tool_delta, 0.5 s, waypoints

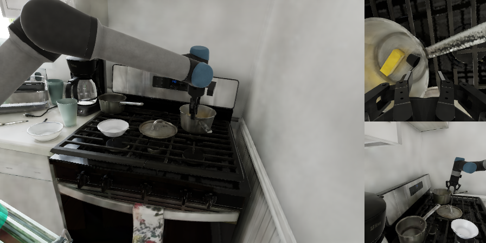R 94 345 856, 6 98 20, -25 21 -94, 40. Camera 498, 4 42 91, 99 -11 0

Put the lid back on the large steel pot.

R501501463500500500501
